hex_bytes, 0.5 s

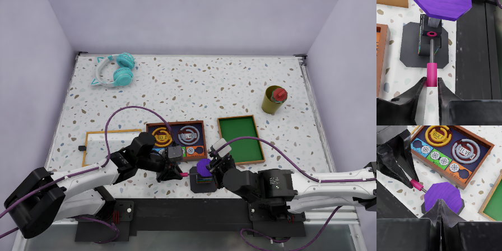R 77 786 279, -59 45 67, 75 2 66, 0. L -16 883 283, 89 45 -4, 7 -22 -97, 14. Camera 964, 1 88 48, 100 -1 0

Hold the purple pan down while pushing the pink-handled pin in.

800800800800800800FFF81B7F08397E87EB7E8FFF
